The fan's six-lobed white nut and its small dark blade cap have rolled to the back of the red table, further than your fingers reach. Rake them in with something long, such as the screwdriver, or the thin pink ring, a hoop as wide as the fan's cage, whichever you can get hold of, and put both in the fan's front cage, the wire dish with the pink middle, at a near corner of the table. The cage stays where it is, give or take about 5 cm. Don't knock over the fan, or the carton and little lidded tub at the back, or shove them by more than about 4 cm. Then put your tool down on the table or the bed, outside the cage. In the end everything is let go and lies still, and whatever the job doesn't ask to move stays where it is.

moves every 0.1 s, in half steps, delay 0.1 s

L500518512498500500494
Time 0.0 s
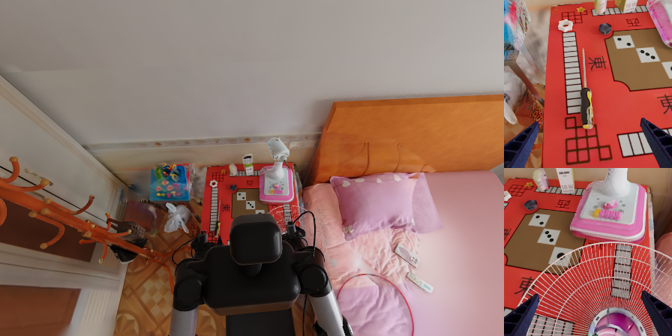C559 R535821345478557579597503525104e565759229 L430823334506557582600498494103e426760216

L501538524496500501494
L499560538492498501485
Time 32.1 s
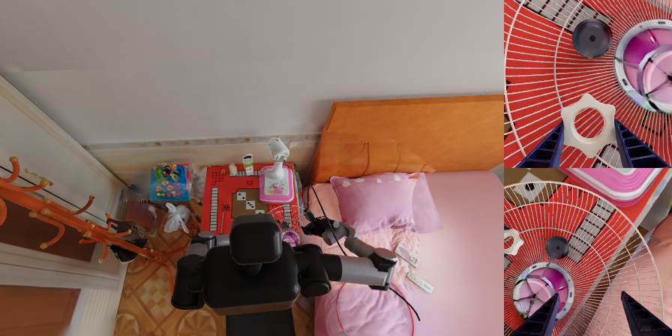C559 R568837355465582545579500561064e612731281 L521870349547582533558500419050e435778309

L500506498500500502517
L500500500500500500514
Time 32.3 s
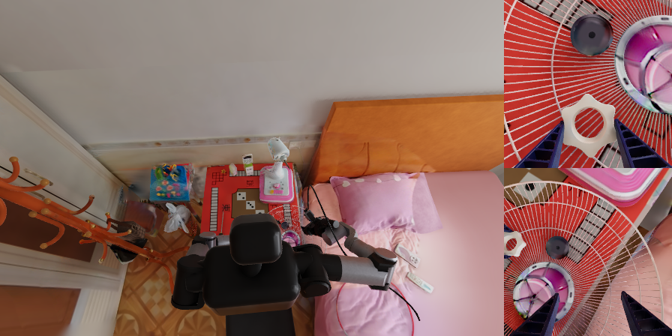C559 R568837355465582545579500561064e612731281 L522870349546582533558500419064e436778309

hold
hold
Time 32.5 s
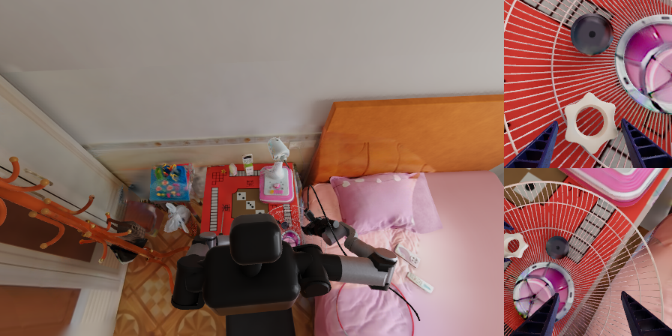C559 R568837355465582545579500561064e612731281 L522870349546582533558500419065e436778309

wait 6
L500480500
L498458500
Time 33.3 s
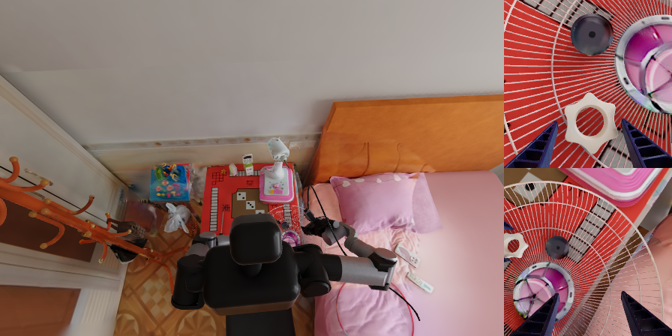C559 R568837355465582545579500561064e612731281 L521869349546582533558500419065e435778310

L487432506
L472418510
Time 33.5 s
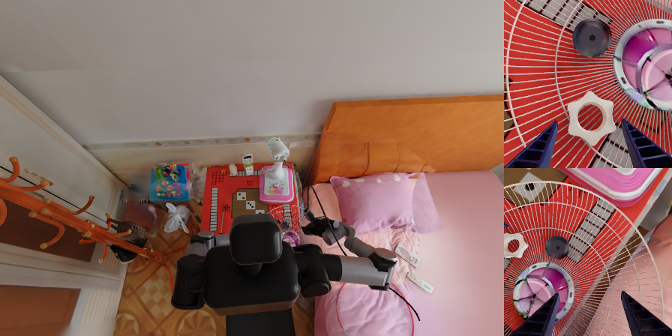C559 R568837355465582545579500561064e612731281 L520863349546582533558500419065e430776312

L466418516
L466422514
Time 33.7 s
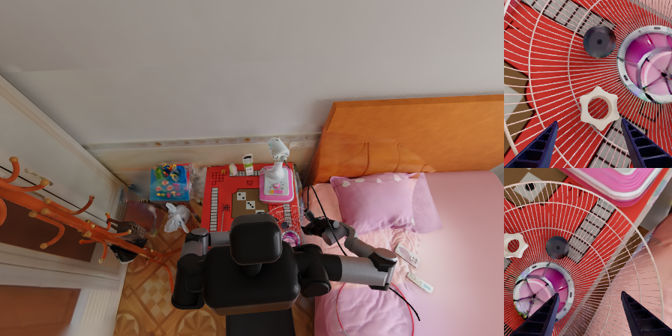C559 R568837355465582545579500561064e612731281 L515855350546582533558500419065e424774314

L472440510
L481456509
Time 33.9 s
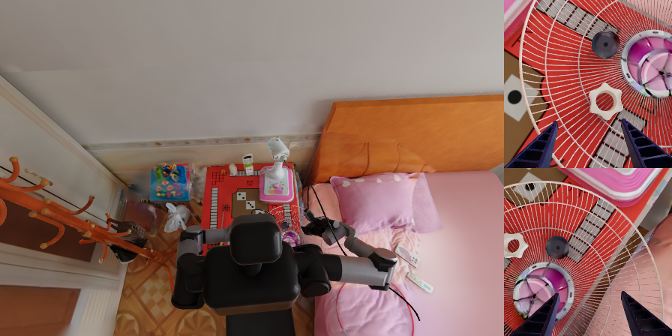C559 R568837355465582545579500561064e612731281 L512849351546582533558500419065e420771316

L493478505
L499492504
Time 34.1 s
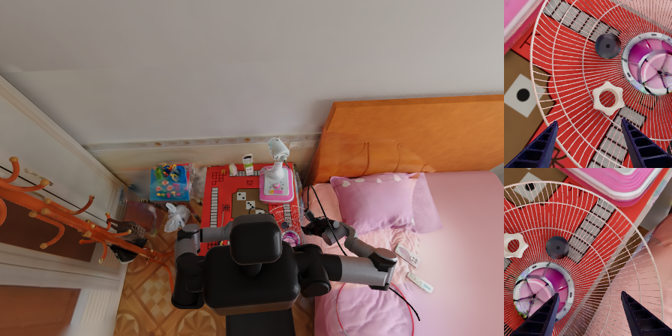C559 R568837355465582545579500561064e612731281 L510846352547582533558500419065e418770316

hold
hold
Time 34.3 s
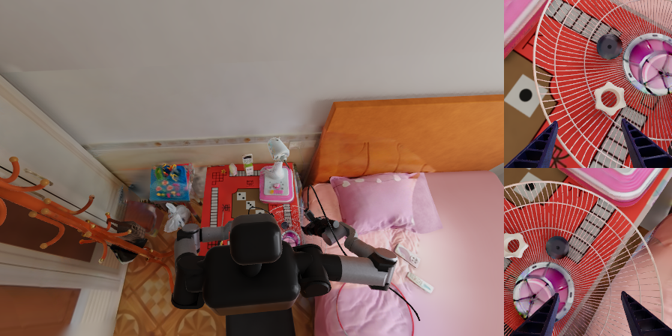C559 R568837355465582545579500561064e612731281 L511846352547582533558500419065e418770317

hold
hold
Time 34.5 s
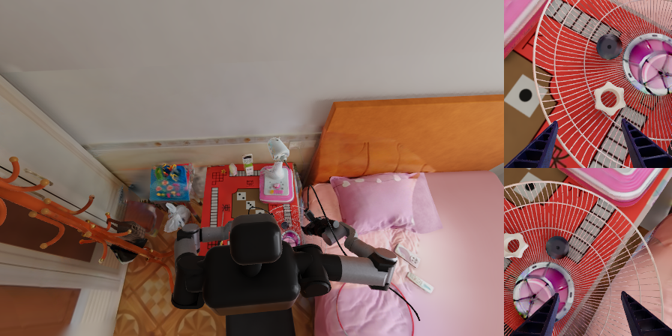C559 R568837355465582545579500561064e612731281 L511846352547582533558500419065e418770317

hold
hold
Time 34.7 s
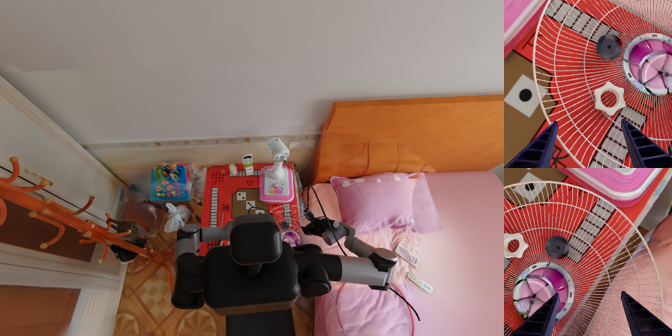C559 R568837355465582545579500561064e612731281 L511846352547582533558500419065e418770317

hold
hold
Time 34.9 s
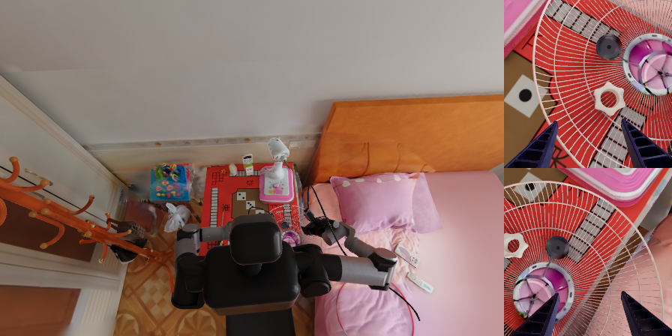C559 R568837355465582545579500561064e612731281 L511846352547582533558500419065e418770317

hold
hold
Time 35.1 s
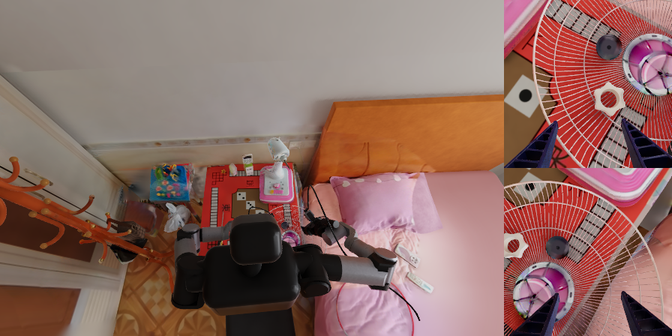C559 R568837355465582545579500561064e612731281 L511846352547582533558500419065e418770317

hold
hold
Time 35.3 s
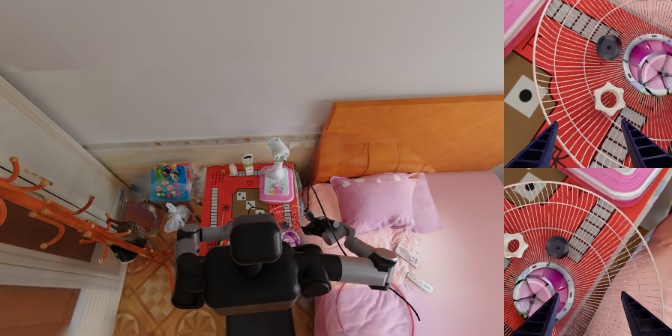C559 R568837355465582545579500561064e612731281 L511846352547582533558500419065e418770317

done
